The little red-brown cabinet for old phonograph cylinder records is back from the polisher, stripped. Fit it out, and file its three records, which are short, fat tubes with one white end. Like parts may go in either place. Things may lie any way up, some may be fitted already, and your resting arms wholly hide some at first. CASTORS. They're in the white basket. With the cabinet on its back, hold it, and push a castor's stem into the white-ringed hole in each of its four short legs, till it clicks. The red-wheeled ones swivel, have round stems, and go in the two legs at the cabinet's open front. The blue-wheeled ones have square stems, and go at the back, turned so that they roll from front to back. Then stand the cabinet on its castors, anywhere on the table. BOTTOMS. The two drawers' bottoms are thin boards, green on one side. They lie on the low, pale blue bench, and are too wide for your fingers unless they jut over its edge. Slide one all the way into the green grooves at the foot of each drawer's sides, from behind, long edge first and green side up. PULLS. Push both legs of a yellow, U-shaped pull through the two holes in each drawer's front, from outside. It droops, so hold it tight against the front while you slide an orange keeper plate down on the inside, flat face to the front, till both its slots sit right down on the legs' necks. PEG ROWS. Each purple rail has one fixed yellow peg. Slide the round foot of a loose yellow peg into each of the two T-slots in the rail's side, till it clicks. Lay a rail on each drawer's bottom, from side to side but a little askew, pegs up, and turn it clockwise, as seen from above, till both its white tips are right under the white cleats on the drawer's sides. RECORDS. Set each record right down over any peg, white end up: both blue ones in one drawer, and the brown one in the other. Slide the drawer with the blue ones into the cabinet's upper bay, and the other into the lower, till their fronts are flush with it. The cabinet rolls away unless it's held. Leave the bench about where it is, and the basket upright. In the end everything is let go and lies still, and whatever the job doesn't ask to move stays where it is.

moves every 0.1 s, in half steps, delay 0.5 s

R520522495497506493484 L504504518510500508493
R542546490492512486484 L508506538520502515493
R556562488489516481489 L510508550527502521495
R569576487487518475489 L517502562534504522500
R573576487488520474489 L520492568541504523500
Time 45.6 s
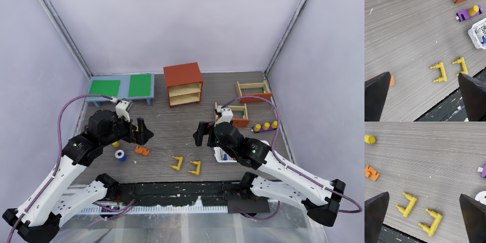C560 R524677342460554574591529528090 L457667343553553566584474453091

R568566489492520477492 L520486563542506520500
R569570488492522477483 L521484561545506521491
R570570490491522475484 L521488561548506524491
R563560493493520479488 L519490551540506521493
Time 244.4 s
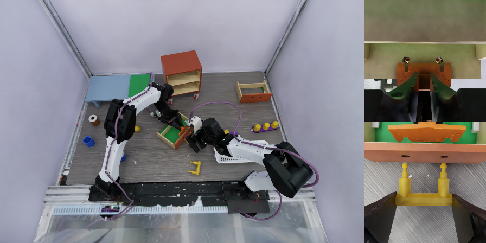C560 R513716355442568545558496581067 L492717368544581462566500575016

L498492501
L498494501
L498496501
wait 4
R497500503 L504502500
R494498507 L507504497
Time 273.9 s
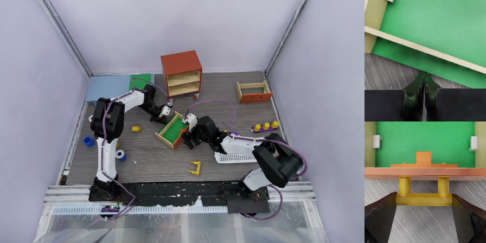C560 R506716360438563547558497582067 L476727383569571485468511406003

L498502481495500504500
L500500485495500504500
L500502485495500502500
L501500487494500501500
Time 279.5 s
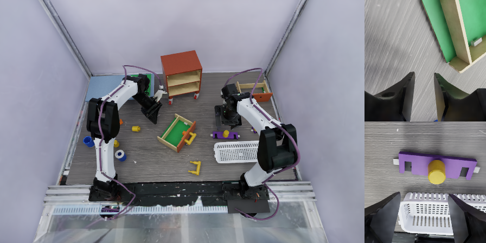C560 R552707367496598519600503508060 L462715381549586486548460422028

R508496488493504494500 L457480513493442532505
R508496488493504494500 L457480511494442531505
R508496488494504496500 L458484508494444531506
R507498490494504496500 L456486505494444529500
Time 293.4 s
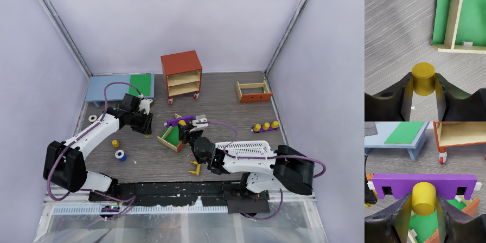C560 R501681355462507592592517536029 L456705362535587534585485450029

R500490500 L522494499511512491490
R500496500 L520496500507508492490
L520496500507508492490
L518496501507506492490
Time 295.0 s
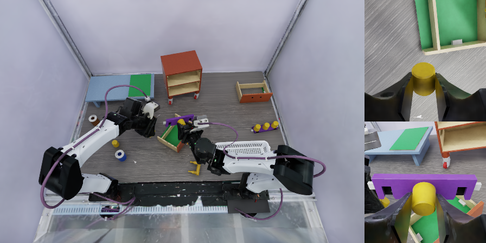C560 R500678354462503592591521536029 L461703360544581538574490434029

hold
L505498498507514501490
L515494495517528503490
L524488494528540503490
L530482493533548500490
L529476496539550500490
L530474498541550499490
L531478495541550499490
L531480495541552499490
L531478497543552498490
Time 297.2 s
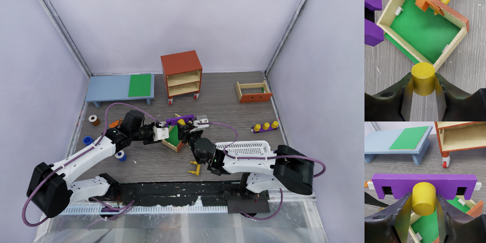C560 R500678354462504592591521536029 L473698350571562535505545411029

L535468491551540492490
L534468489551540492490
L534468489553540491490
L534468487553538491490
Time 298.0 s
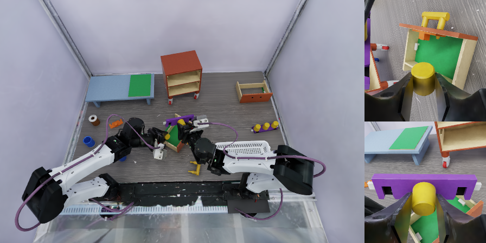C560 R500678354462504592591521536029 L480695345583547528477577440029

L516448515522514495490
L511448519513506494490
L511452519508504494490
L505472515
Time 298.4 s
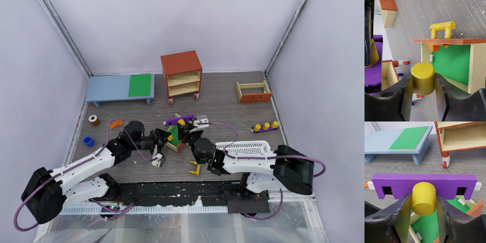C560 R500678354462504592591521536029 L483694342588541523469588463029

L500486511
L500486511
L502486510
L502486510
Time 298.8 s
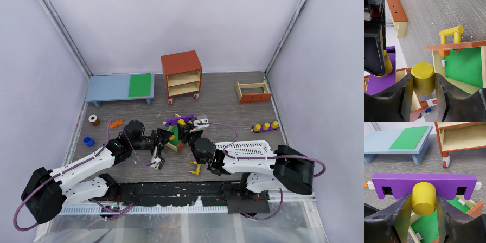C560 R500678354462504592591521536029 L485690342590538520468591475029

L502490505
L502496504
L500498500
hold
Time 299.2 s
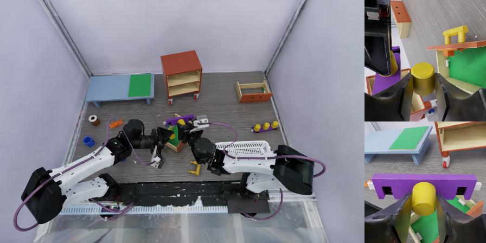C560 R500678354462504592591521536029 L485689342591537520468592476029

hold
hold
hold
L499496503
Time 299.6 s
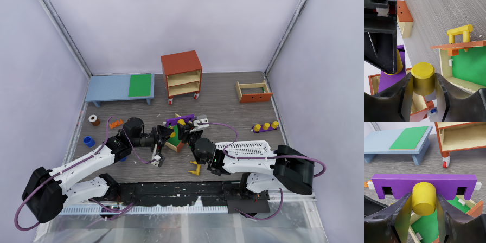C560 R500678354462504592591521536029 L486688343591536520469592476029

L497494503
L496492506
L497490508
L498494505
hold
L501504497
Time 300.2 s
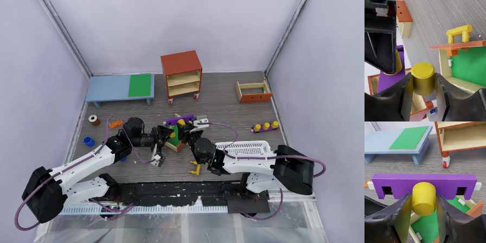C560 R500678354462504592591521536029 L486688343591537520469592475029

L501506497
L499506498
L499504498
hold
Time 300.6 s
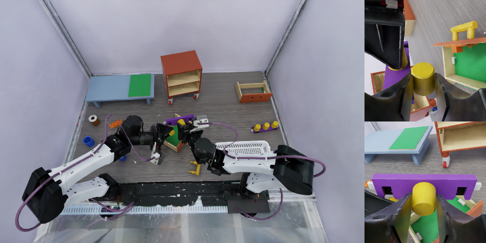C560 R500678354462504592591521536029 L485686345591536521469592476029

hold
hold
hold
hold
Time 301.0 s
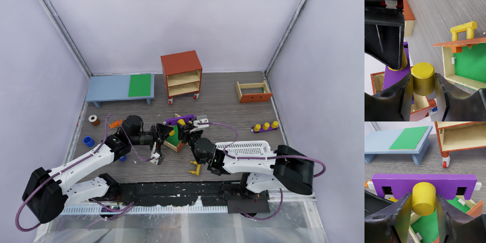C560 R500678354462504592591521536029 L485686345591536520469592476029

L500498500
hold
L502494499
L503492501
L503488501
L503486503
L503488503
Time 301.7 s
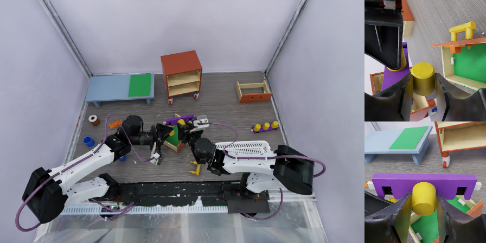C560 R500678354462504592591521536029 L485686344591536520469592476029

L503486503
L504484505
L504484505
L504484505
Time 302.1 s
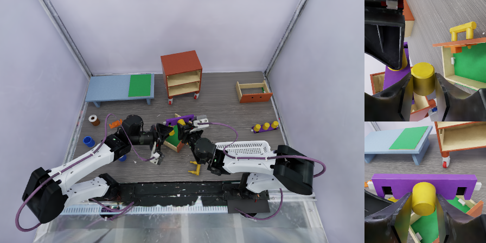C560 R500678354462504592591521536029 L485685345591536520469592476029

L504484505
L504484505
L504484505
L504486505
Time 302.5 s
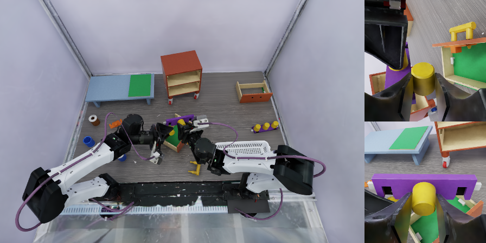C560 R500678354462504592591521536029 L485685345591538519468591474029

L504488505
L504490505
L503490503
L502490504
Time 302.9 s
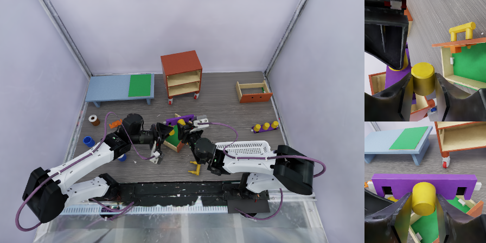C560 R500678354462503593591521536029 L485685345591538519467591474029

L502490504
L502490504
L502490504
L502490504
L502492504
L502492504
L502492504
R500504500 L502492504
R500504500 L502494504
R500504500 L502494504
R498504501 L501494502
R498506501 L501494502
R498506501 L501496502
R498506501 L501496502
R497506499 L501496502
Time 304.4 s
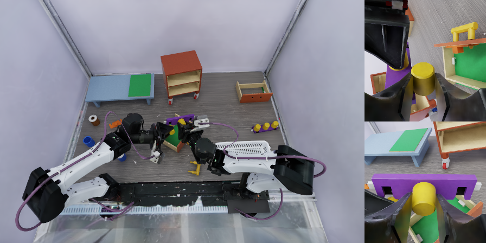C560 R500678354463503593591522536029 L486684345591537519468591474029

R497506499
L497510497
R497496499 L492528493493500508490
R497496499 L492526493493500508490
R497496499 L494524496498500505490
R497494499 L497520499504502500490
R497492499 L498518501
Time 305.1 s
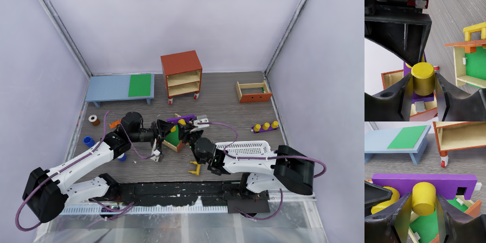C560 R501679354463504593591520536029 L487680346592533521471593479029

R498492501 L498520501
R497492499 L498514501
R497494499 L498510501499502503490
R497496499 L499504503
R497498499500498500490 L500498504
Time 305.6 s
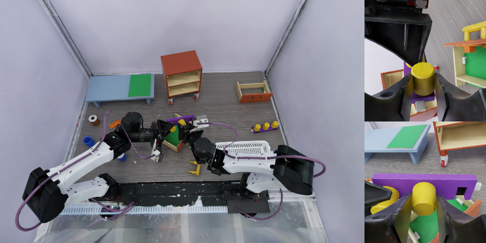C560 R501679354463505593591520536029 L487680346592533521471593479029

L500496504499500503490
L502490505500502500490
L502492505502502499490
L503490507
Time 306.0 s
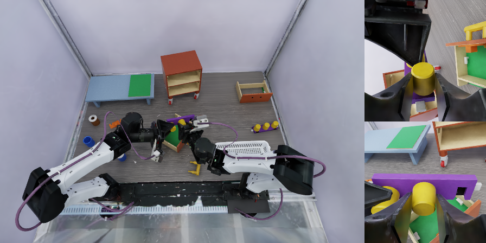C560 R501679354463504593591520535029 L487680346592532521471594481029

L502492505
L501492506
L501494506
L502494505
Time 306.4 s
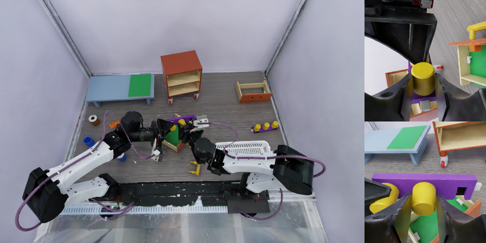C560 R501679354463504593591520535029 L487679347592532521472594482029

L502494505
L502494505
L502494505
L502494505
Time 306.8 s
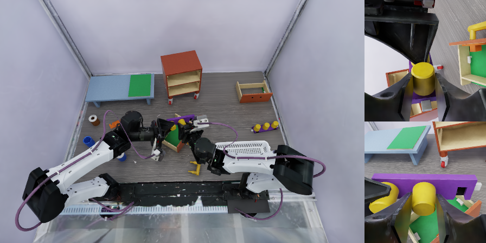C560 R501679354463504593591520535029 L487678347592532521472594482029

L502494504
R497500497 L500494504
R497500497 L500494504
R497500497 L500496504
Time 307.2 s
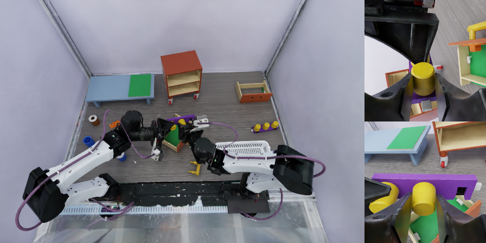C560 R501679355463504593591520535029 L487678347592533521471594481029

R497500497 L500496504
R497500497 L499496503
R497500497 L500496504
R497500497 L499496503
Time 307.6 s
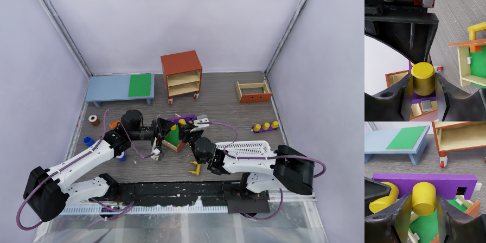C560 R501679355463504593591520535029 L487678347592533520471594481029

R497500497 L499496503
R497500497 L503502501
L505510498504500498490
L504510500504500498518
L505510498504500498518
L505510498504500498517
R503500503 L502518495
R503500503 L501520493
R503500503 L501520493
R503500503 L501520493
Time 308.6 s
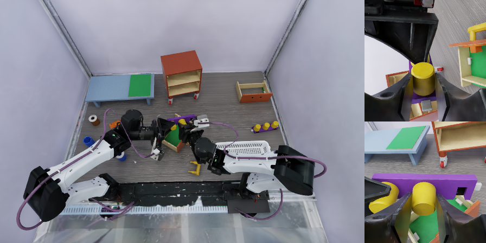C560 R501679354462504593591520536029 L487678347593532520472594482037

R503500503 L479516483494504505500
R503498503 L454512477491504509500
R502496504 L429516473482500515500
R506498504 L409520473477492517500
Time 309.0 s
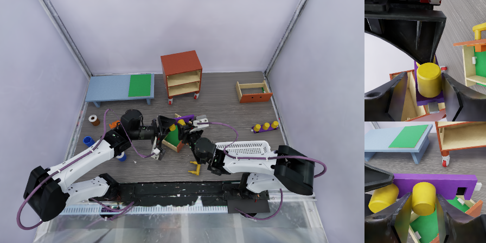C560 R500679354462505592591519537029 L488677348593530521473595484046

R510500507501508502490 L408536480470478527500
R510500507501508502490 L411552488462468533500
R512498508501508502490 L421566485454462539500
R513496509501508502490 L422574483448458541500
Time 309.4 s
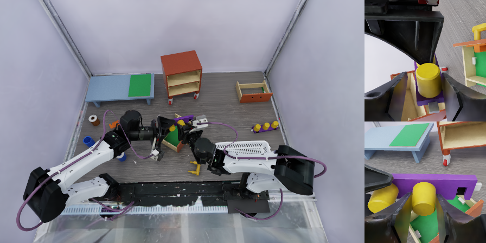C560 R499679354460505592590519538029 L486677347593530519473595485046

R513494509502508504490 L421576481448456541500
R513494509502508504490 L420574475447456539500
R510494508502508504490 L422572469447456537504
R507494506502506504490 L423568467448456537505
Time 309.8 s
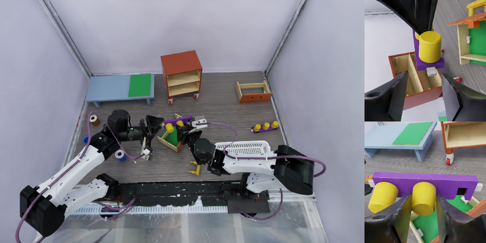C560 R499679353459505591590519540029 L475675348589535530469593482046

R503496503 L424566464448456537506
R503498503 L424568464448458537500
L422570463448456537500
L423568460448456537500
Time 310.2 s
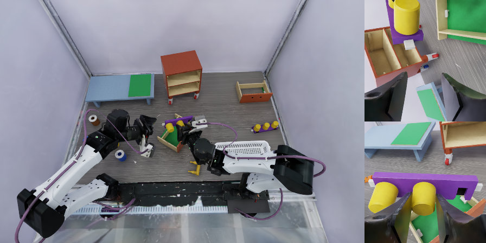C560 R499679353460505591590519538029 L466680351575551542462585464047

R499504498 L422564459449456534500
R499504498 L421560457449456534500
R499504498 L419556458451456533500
R500504500 L420554455452456535500
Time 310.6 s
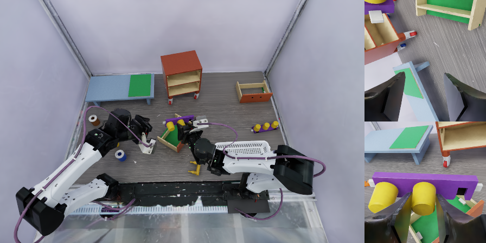C560 R500678354462504592591521537029 L459684353558565549461575447052

L420552455452454535500
L418550454452454535500
L415548453452452535506
L412544452453452537506
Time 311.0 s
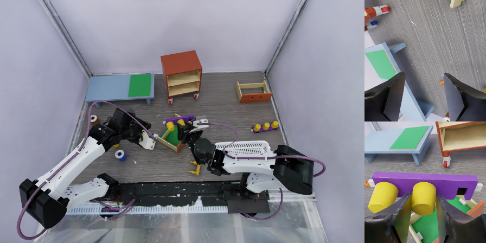C560 R500678354462504592591521537029 L452690354539577550464563431053

L412542452455452536506
L414538451455452536500
L415536448454452534500
L417532448454454534500
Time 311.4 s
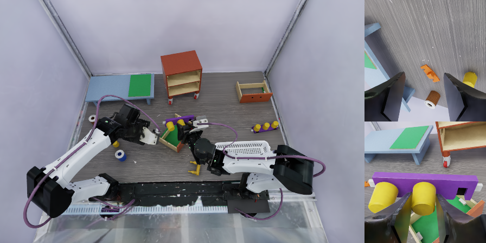C560 R500679354462504592591521537029 L445696356520587545471549418053

L419530447454454534500
L418528445455454536500
L422524443454456534500
L427518441455460531500
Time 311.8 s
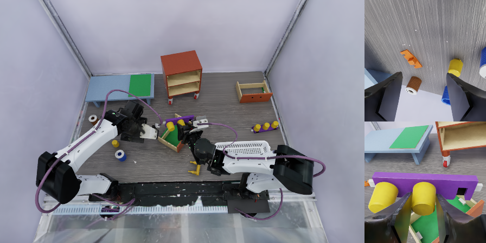C560 R500679354462504592591520537029 L437702358500593536483536408060

L438508440458466528500
L450498439463476521500
L457494438465480520500
L459494438466480517500
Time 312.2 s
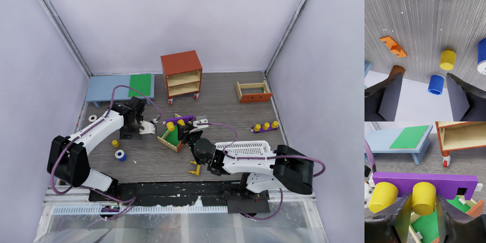C560 R500679354462504592591520537029 L429708360483595525498525403060

L459496439464480518500
L458498440464480518500
L459496439464480516500
L462492440464482516500
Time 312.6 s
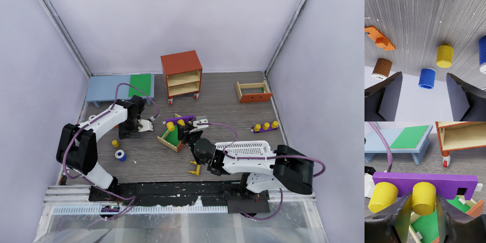C560 R500679354462504592591520537029 L424712361472595515509518402060

L466486439467484515500
L472484438468488512500
L475480435470490511500
L476480436469492510500
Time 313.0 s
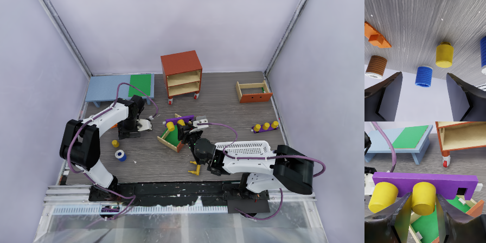C560 R500679354462504592591520537029 L421714361468594510514515402060

L476480436469492510500
L476480436469492510500
L476482438469492510500
L480486441471496509500
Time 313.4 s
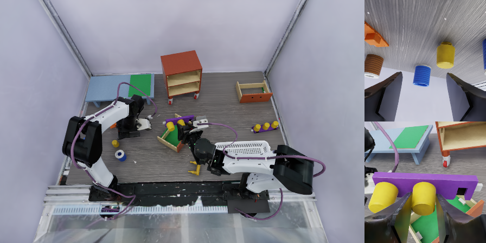C560 R500679354462504592591520537029 L420716362466594507517514402060

L484488446473498508500
L487490453476500506500
L489492461480500505500
L493494470485500505500
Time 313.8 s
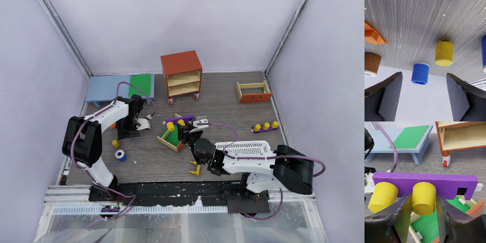C560 R500679354462504592591520537029 L419715361465593505520512403060

L495496478488500503500
L498498486494500501500
L499498494
hold
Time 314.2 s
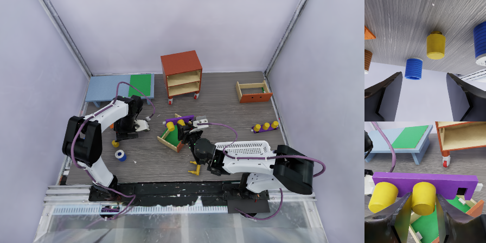C560 R500679354462504592591520537029 L417714357463593498521507402060

hold
hold
hold
L502512504
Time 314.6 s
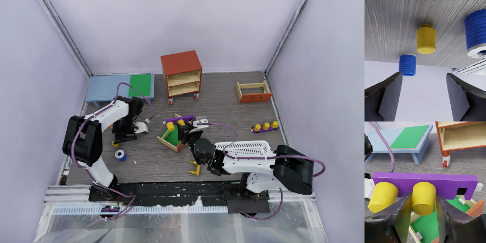C560 R500679354462504592591520537029 L416713354461592493521502402060

L501522506504502498500
L500534509506502499500
L498546510508502499500
L494554505
L493556503502502499500
L492554501
L492552501
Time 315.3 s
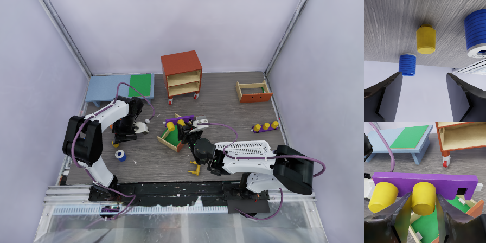C560 R500679354462504592591520537029 L416714354461592494521502402060

L494540501
L494536501
L496534500
L496534495
